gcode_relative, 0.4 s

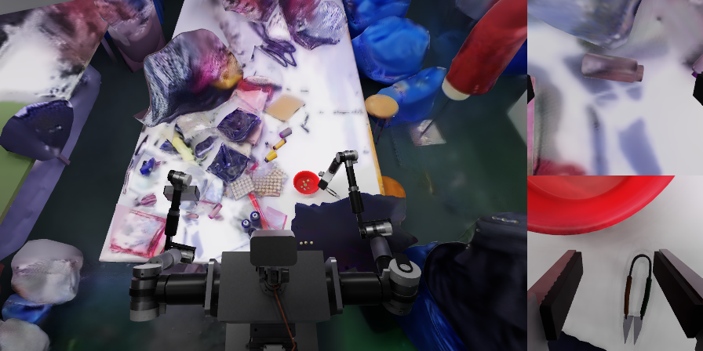R 599 -304 76, 4 6 -100, 80 -60 0, 37. L 465 429 132, 1 3 -100, 0 -100 -3, 82. Camera -114 12 1415, 50 1 -87, 0 -100 -2

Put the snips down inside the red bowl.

T1 G91 G1 X-15.5 Y-45.6 Z-20.8 A-2.6 B1.5 C-2.8 S37.6
